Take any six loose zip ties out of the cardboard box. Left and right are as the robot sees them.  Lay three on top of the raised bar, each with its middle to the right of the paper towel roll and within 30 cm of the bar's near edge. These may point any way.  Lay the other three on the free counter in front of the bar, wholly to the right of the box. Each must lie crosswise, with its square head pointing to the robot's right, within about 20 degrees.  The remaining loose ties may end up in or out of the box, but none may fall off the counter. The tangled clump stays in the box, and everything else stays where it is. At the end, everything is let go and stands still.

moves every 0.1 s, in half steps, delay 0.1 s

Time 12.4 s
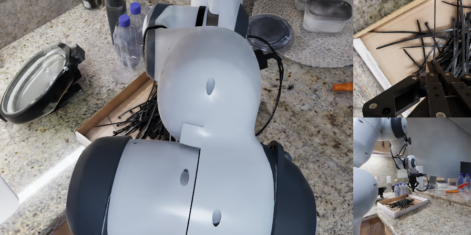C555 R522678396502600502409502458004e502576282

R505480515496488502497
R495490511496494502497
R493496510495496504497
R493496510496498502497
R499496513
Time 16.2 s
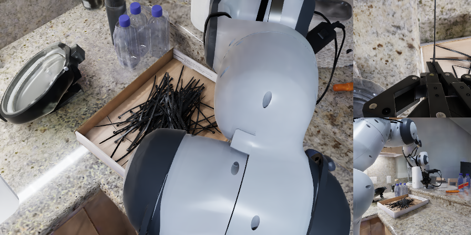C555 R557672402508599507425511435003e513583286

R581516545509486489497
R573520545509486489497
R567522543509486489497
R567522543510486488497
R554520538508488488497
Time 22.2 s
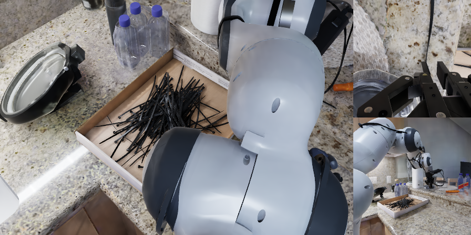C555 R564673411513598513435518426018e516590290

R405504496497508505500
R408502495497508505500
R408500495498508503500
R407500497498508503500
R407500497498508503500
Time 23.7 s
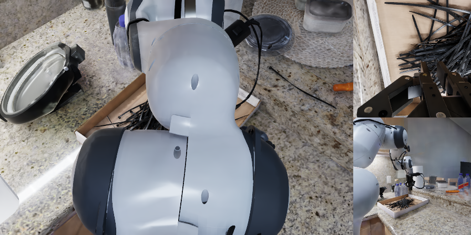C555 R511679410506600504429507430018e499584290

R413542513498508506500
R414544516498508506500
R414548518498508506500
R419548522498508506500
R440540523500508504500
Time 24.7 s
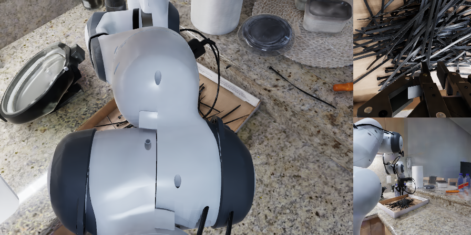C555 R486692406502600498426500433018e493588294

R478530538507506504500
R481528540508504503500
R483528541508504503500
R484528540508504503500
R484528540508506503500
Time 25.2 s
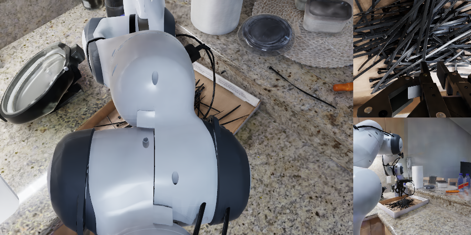C555 R484695406502600497426499433018e492589295

R488524540508504503500
R491518540508504503500
R493514541508504503500
R493510541508504503500
R493510541508504503500
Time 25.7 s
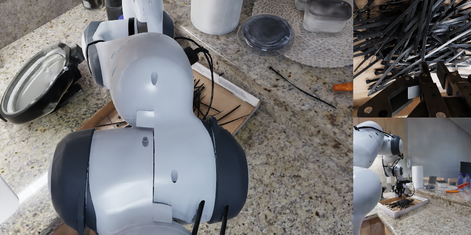C555 R483697406501600497426499433018e492591296

R492510538508504503500
R493512533506504502500
R494508524
R496502517
R499498509
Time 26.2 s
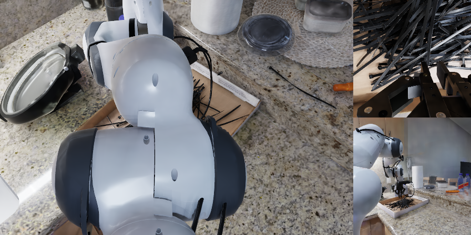C555 R482699411500600500424500435018e492593298

R501494503
R502494497
R502496494
R503498492
R503498492
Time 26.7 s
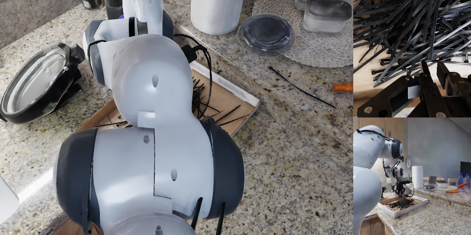C555 R482699412500600501424501435018e492594298

R503498492
R503498492
R503498492
R503498492
R503498492
R503498492
R503498492
R503498492
R502498494
R502496494
R500496496
R502496497
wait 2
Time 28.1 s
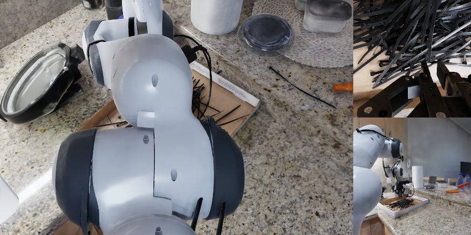C555 R482698411500600500424500435018e492594298

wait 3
R505512496
R508522491
R509530489
R508532491502498501500
R506532499
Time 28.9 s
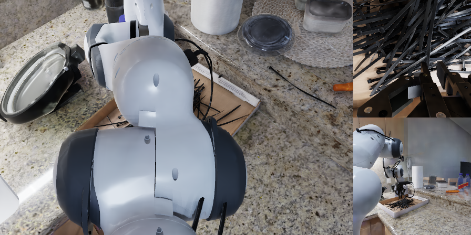C555 R483701409501600498424499435018e492593298

R503530507506496502500
R500526512507496500500
R499522513507496500500
R499518516507496500500
R499514516507496500500
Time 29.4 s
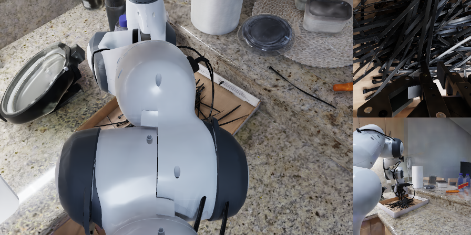C555 R484705407500600497424498435018e492593298

R500510519507496500500
R500510519507496500500
R500508519507496500500
R501508517507496500500
R500510514504498500483
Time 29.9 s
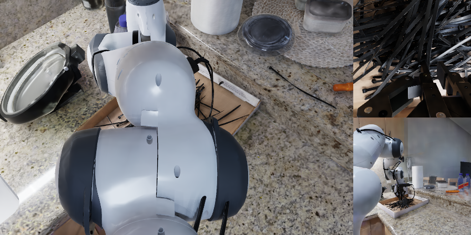C555 R484705408500600499424499435018e492593298

R501510510503498499483
R500508507500498500487
R500506507
R498506506
R498504506
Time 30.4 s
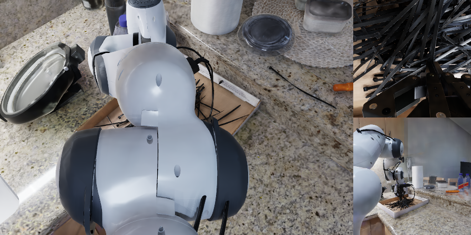C555 R484706408500600500425500434003e493594298

R500490507
R500476507
R500458504
R499442502
R504424491
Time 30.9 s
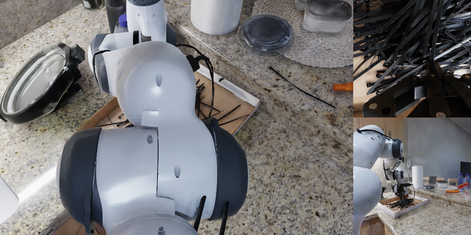C555 R484704410500600502425501434003e493593298

R509406479
R524406463496496500497
R539412451494488501497
R544432443494486501497
R540452438493488503497
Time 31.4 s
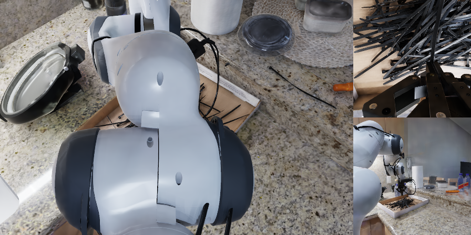C555 R490691411502600504428504430003e494589295

R526466438492492505497
R514472442492492505497
R505474448492494505497
R498476456494496506497
R497476457494498506497
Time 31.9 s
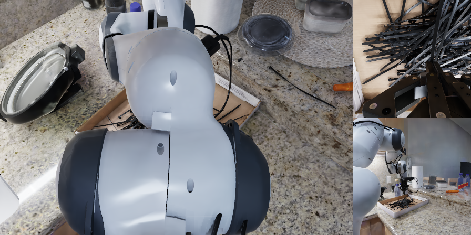C555 R495689407502600503432504427003e496585291

R499476457494498506497
R500474455495498504497
R502474456495498504497
R497476460495498504497
R493478462496498507497
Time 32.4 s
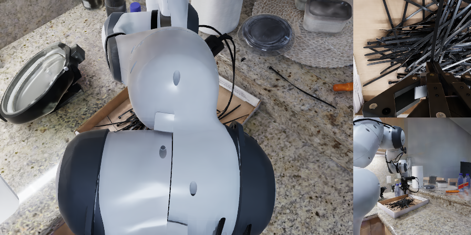C555 R497688406503600502434503425003e497583290

R491480466496500507497
R488482466496500507497
R487482468497502505497
R486482470497502505497
R489482474497502505497
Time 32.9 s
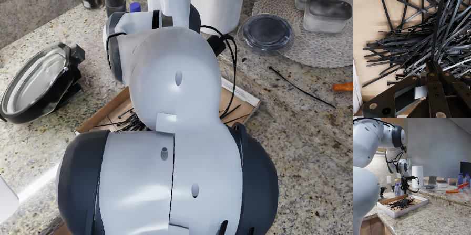C555 R498687404502600502434503425003e497582289

R494486480
R497492486
R500498493
hold
R501506503
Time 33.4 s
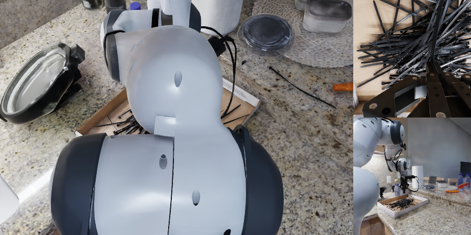C555 R496684401500600501434500425003e497579286

R501504506
R500502507
R500502507
R500502507
R500502507
R500502507
R500502507
R500502507
R500502507
R500502507
R501502506
hold
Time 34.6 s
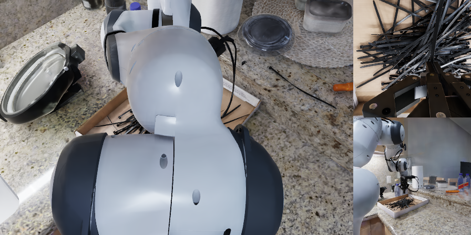C555 R496685401500600501434500425003e497580287

hold
hold
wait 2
R514502490
R527506480498498499497
R552510464498496499497
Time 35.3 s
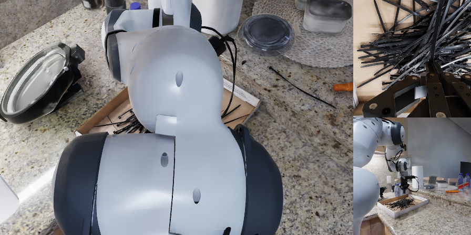C555 R497685401500600500434500425003e498580287

R569516452
R580518440501494498497
R582514436
R578508434504494498497
R575506432504494498497
